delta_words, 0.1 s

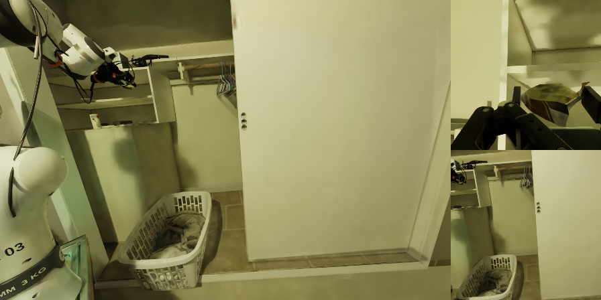R -585 -230 990, 15 50 86, -99 0 17, 68. Camera 826, -2 23 97, 100 9 0

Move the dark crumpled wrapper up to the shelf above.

R left 2 up 1 away 5 tipaway 1 cw 1 close 39
